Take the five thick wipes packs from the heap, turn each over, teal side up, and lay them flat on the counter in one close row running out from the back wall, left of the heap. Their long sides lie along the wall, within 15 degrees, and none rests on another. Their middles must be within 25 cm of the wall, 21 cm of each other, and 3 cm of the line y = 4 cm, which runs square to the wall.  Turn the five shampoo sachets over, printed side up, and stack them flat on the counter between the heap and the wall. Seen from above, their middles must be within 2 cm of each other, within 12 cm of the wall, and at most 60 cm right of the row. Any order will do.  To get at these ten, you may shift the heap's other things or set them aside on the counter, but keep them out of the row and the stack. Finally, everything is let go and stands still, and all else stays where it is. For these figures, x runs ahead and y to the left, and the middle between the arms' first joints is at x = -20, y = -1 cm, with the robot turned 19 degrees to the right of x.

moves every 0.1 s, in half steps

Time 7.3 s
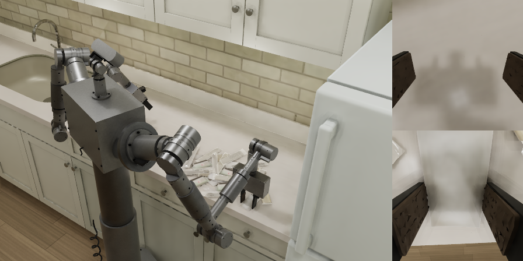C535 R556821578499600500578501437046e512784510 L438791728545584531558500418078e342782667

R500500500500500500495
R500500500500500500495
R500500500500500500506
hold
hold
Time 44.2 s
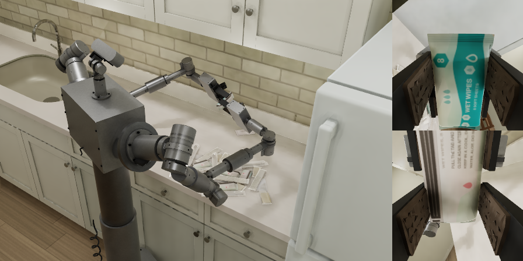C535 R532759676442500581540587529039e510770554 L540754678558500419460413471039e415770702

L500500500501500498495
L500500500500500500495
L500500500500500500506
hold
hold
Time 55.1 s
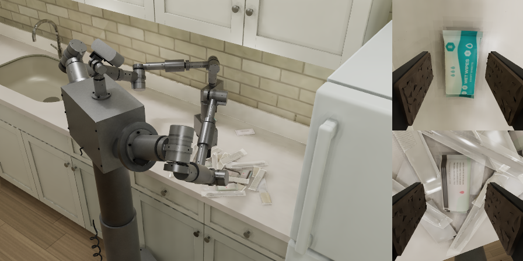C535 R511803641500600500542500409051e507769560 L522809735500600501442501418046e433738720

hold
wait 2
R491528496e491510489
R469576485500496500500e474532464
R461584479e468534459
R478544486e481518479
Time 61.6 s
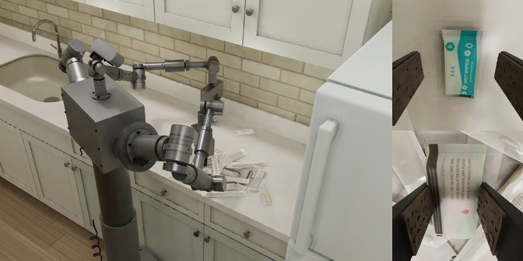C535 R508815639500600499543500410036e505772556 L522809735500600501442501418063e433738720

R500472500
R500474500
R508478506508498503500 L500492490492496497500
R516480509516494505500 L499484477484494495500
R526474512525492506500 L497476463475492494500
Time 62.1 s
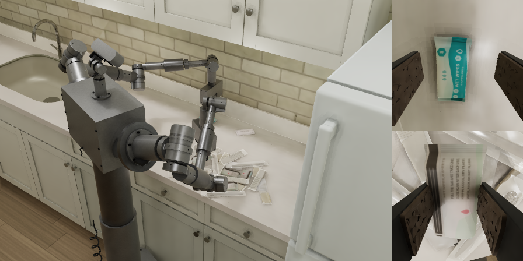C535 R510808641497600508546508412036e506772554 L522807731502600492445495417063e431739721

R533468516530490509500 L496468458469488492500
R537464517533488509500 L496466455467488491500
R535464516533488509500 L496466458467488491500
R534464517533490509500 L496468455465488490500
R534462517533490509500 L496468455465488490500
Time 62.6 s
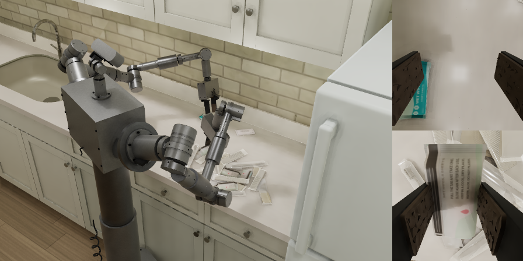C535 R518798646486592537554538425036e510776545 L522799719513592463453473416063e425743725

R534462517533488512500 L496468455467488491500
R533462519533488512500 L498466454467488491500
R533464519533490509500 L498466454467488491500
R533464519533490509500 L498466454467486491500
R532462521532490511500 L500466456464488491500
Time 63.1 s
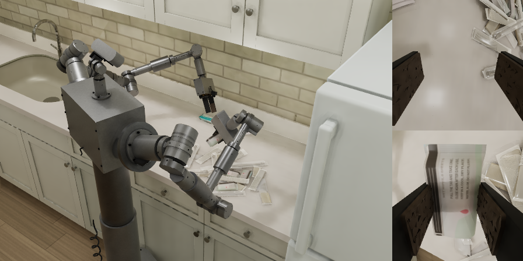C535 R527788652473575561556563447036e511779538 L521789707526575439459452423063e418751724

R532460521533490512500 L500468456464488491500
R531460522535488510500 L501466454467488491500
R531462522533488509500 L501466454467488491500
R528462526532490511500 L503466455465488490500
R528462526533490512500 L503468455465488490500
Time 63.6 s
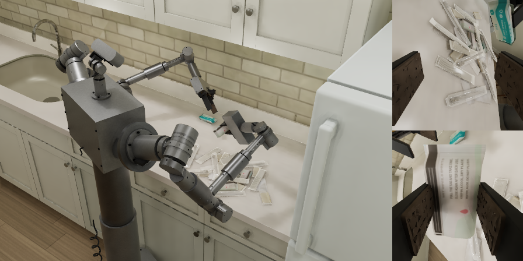C535 R535778658460550577554581476035e513778538 L522780695539550423462433437063e411761719

R527460527535488510500 L504468454467488491500
R525458530535488510500 L506466455466488493500
R521456532533488512500 L507466456464488491500
R517458535532488511500 L510466455465486490500
R509458536533488509500 L512466457467486491500
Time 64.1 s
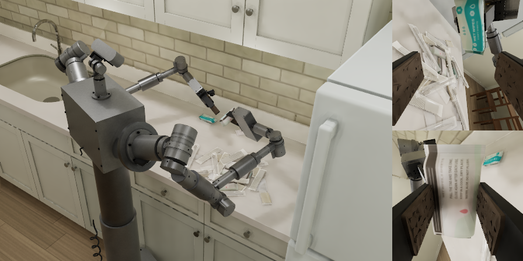C535 R541768666448521583547588508035e516774544 L524770683552521417462419456063e406772707

R500456537535488510500 L513466458467488491500
R494462533529490511500 L514470463469490492500
R488466526526492509500 L515474469473492493500
R483472527514496505500 L518476471487496498500
R479476529 L521478471
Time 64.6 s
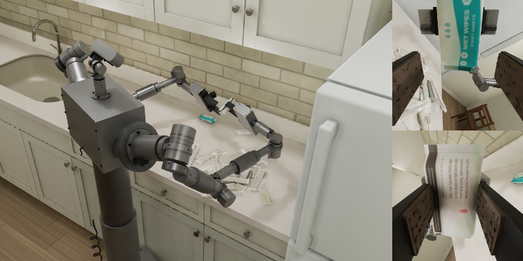C535 R538759674442500581540587529034e517770551 L529763674558500419460413471063e404777696

R481478526 L518480476
R485482521500500500506 L515482479
R492490511 L508492489500500500495
R496498502501500498506 L502498497500500500495
R500500500 L500500500500500500493
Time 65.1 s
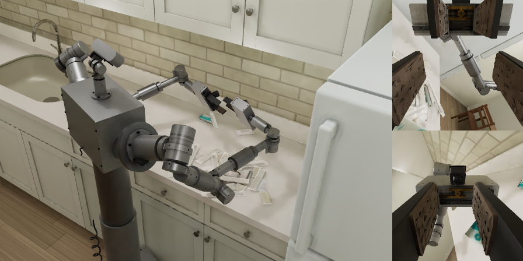C535 R536756678442499581540587530029e516769554 L531761671558501419460413470057e406777696

R500500500500500500506 L500500500500500500493
L500500500500500500493
R500500500500500500506 L500500500500500500493
L500500500500500500493
R500500500500500500506 L500500500500500500493
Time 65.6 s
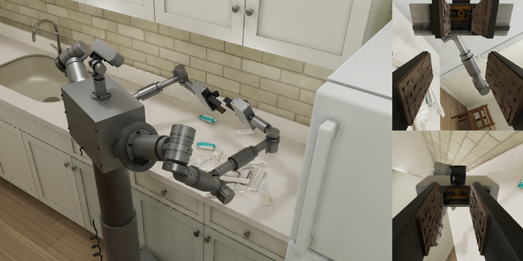C535 R536756678442499581540587530023e516769554 L531761671558501419460413470045e406777696

L500500500500500500493
R500500500500500500528 L500500500500500500493
R500500500500500500529 L500500500500500500493
R500500500500500500512 L500500500500500500493
L500500500500500500493
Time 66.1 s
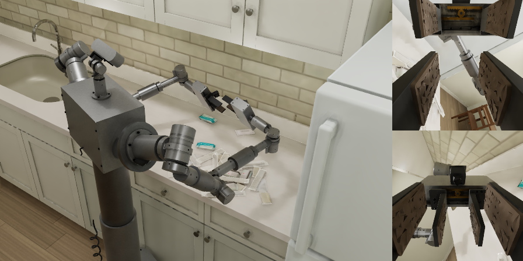C535 R536756678442499581540587530050e516769554 L531761671558501419460413470032e406777696

L500500500500500500493
L500500500500500500493
L500500500500500500493
L500500500500500500493
L500500500500500500493
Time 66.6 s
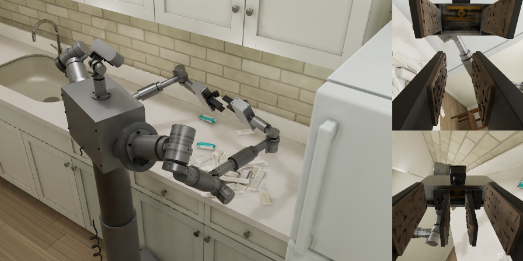C535 R536756678442499581540587530050e516769554 L531761671558501419460413470020e406777696

L500500500500500500493
L500500500500500500493
L500500500500500500493
L500500500500500500495
L500500500500500500495
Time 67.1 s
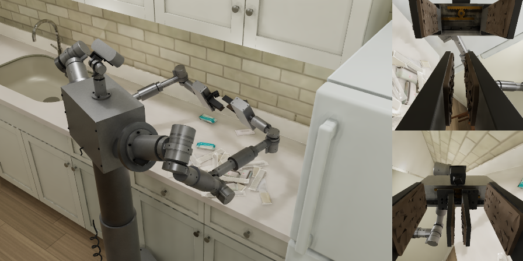C535 R536756678442499581540587530050e516769554 L531761671558501419460413470006e406777696

L500500500500500500495
hold
hold
hold
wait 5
R506494492500500500495 L500500500500500500540
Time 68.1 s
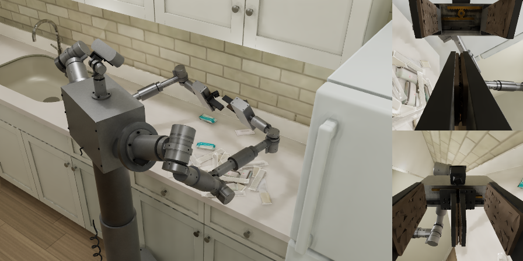C535 R536756678442499581540587530049e516769554 L531761671558501419460413470008e406777696

R512486484500500500495 L500500500500500500540
R514484481500500500493 L500500500500500500540
R514486481500500500493 L500500500500500500519
R508492489 L500500500500500500506
R507494490
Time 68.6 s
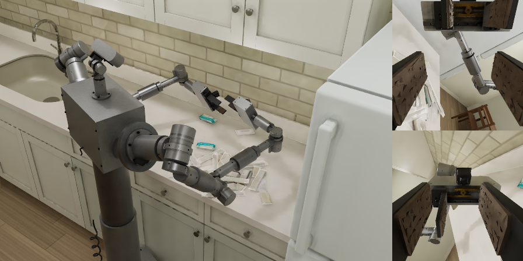C535 R538753674442500581540587530041e517769552 L531761671558501419460413470057e406777696

R509492487
R511490485
R509490487
R508492489
R507492490
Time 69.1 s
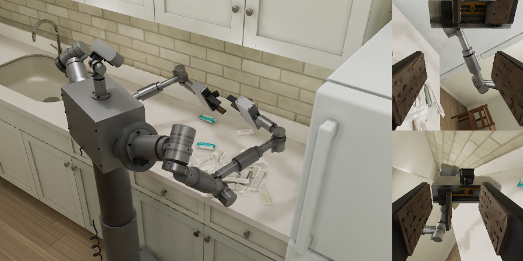C535 R541750671442500581540587530040e518769551 L531761671558501419460413470057e406777696

R506494492
R506496492
R506496492
R505494494
R504494495
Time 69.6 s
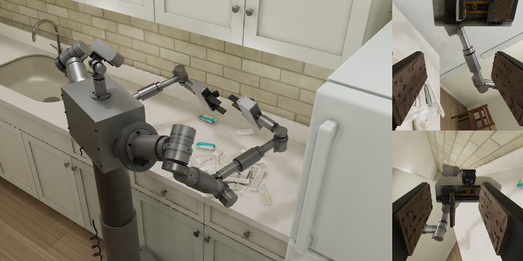C535 R542749669442500581540587530040e519769551 L531761671558501419460413470057e406777696

R505496494
R505496494
R504498495
R501498496
R504496495
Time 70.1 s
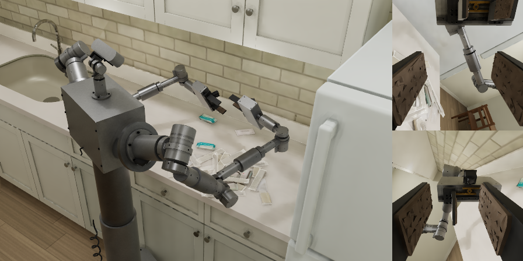C535 R543748668442500581540587530040e519769550 L531761671558501419460413470057e406777696

R504496495
R502498497
R502498497
R504496495
R504496495
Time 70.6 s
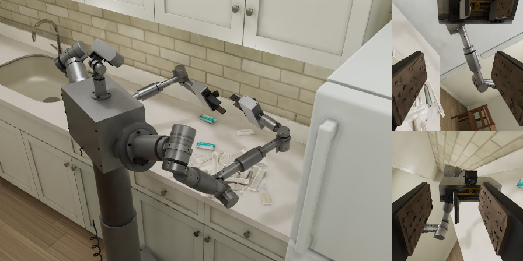C535 R543747667442499581540587530040e520769550 L531761671558501419460413470057e406777696

R502498497
R502498497
R504498495
hold
hold
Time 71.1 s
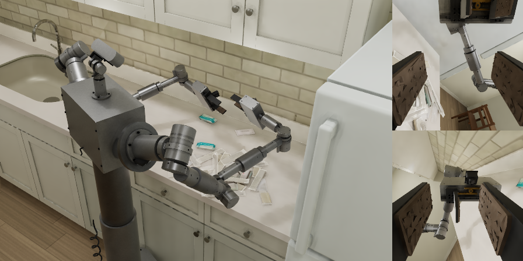C535 R544747666442499581540587530040e520769550 L531761671558501419460413470057e407776696

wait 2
L498508489505504504500e503498502
L493530458517514510500e514490508
L484558424534526517500e527482514
L472584408552534528500e540472519
L461608420567536534500e549462521
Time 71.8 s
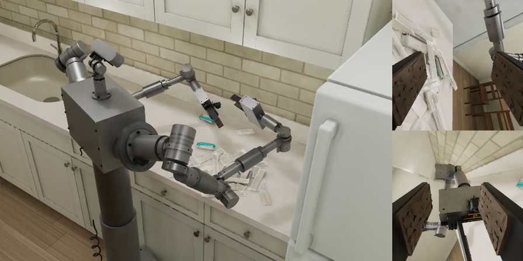C535 R544747666442499581540587530040e520769550 L526775655538535414467418452057e413772698

L452620453577534536500e555456523
L449620495587528536500e556450521
L453604540593520532500e556448518
L463578575593512528500e553448516
L476546594586504521500e548450512
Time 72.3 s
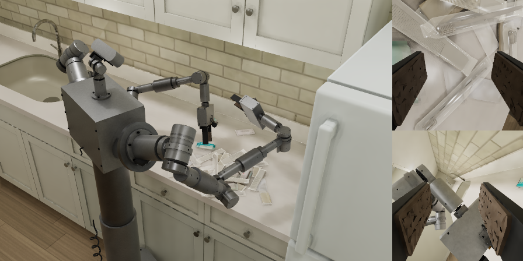C535 R544747666442499581540587530040e520769550 L514802662504594465474468409057e426760703

L486518594575500512500e539458508
L494502577557498507500e528468506
L499496546533500502500e516480502
L502496518512500501500e507492500
hold
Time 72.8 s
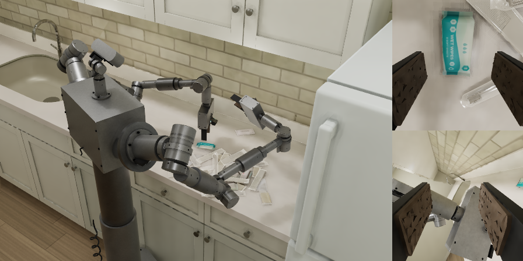C535 R544747666442499581540587530040e520769550 L513803676500600500475500403057e431754704

hold
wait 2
L502526501500502500500e494508498
L502574501500508500500e482520494
L498584503500508500500e479522495
L496546502e488514496
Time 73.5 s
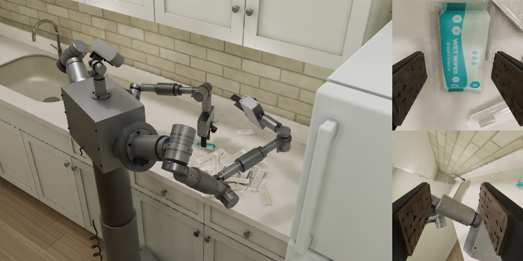C535 R544747666442499581540587530040e520769550 L513815677499600501473500404057e429756704

L499510502
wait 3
L500502497
L498502496
L499502494
L498502496
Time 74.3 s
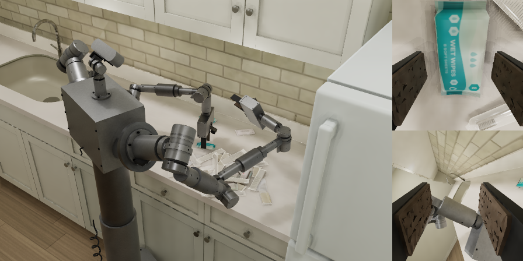C535 R544747666442499581540587530040e520769550 L513816676500600500472500404057e429757703

L500504497
L500506500
L500506500
L500504500
L500504500
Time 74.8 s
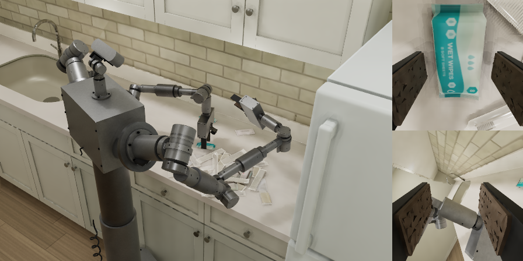C535 R544747666442499581540587530040e520769550 L513816676500600500472500404057e429757703

L500506500
L499506502
L500506500
L500506500
L500504500
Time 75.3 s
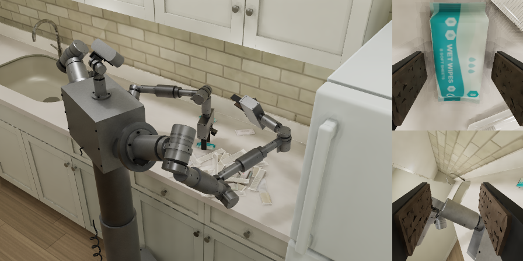C535 R544747666442499581540587530040e520769550 L513818676500600500472500404057e428758703

L500504500
L500506500
L500506500
L499506502
L500506500
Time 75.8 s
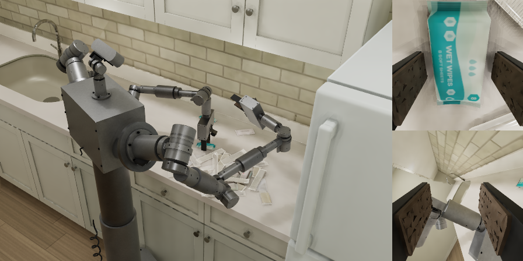C535 R544747666442499581540587530040e520769550 L513819676500600500472500404057e428758702

hold
L500504500
L500504500
L500506500
L499506502
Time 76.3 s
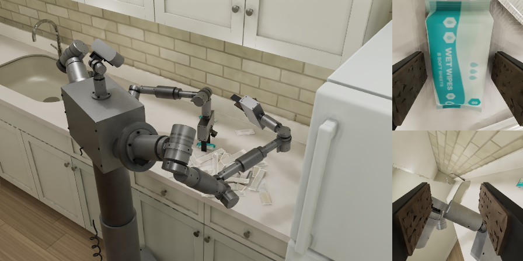C535 R544747666442499581540587530040e520769550 L513820676500600500472500404057e428758702

L499506502
hold
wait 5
L500498500
L500498500500500500495
L500500500500500500495
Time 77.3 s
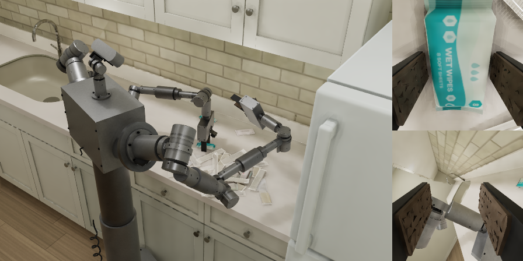C535 R544747666442499581540587530040e520769550 L513821676500600500472500404054e428758702

L500500500500500500493
L500500500500500500493
L501500498500500500493
L501500498500500500493
L500500500500500500493
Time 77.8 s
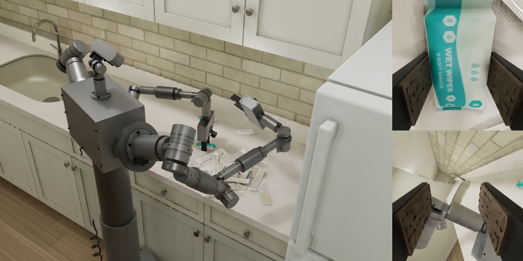C535 R544747666442499581540587530040e520769550 L513821676500600500472500404042e428758702

L500500500500500500493
L500500500500500500493
L500500500500500500495
L500500500500500500495
L500500500500500500506
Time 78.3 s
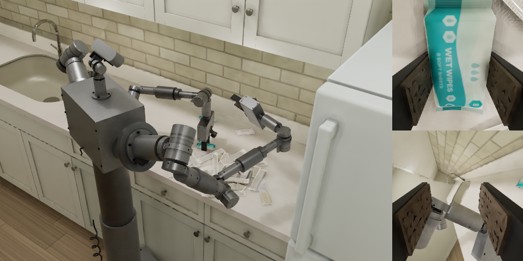C535 R544747666442499581540587530040e520769550 L513821676500600500472500404041e428758702

hold
hold
hold
L500480500
L500462500
L500440500
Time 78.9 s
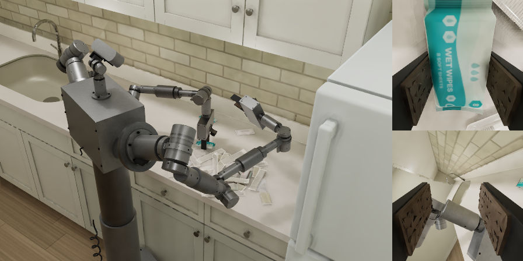C535 R544747666442499581540587530040e520769550 L513816675499600500472500404041e429758702

L501424498
L503452500
L502486501
hold
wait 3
L500500510500502500500e499498504
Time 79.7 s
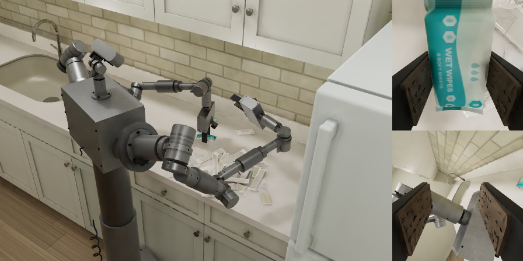C535 R544747666442499581540587530040e520769550 L514807675501600500471500404041e430755705

L502500541502508501500e496492519
L503500581502516501500e490486537
L501496614500520500500e484480553
L497492634500522500500e478474561
L493488643500522500500e476470564
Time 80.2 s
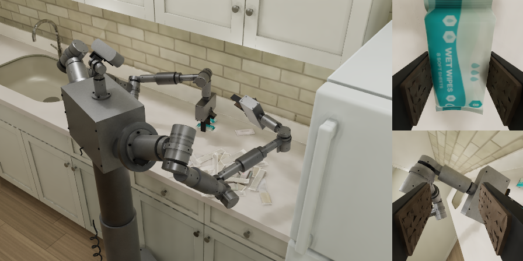C535 R544747666442499581540587530040e520769550 L513807701499600501454500411041e427750715

L489484638500522500500e477470560
L487482624500520500500e477472552
L488484598500514500500e481476540
L494488560501508498500e487486525
L498494523e493496510
